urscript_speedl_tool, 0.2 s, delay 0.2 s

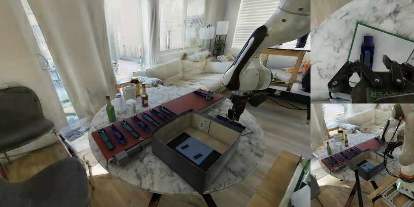R 430 468 656, 0 100 -4, -80 -2 -60, 59. Camera 510, -1 46 89, 100 3 0

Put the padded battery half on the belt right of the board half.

speedl(in_tool([-0.003, 0.000, -0.001, 0.00, -0.01, 0.00]), a=5)
rq_move(85)
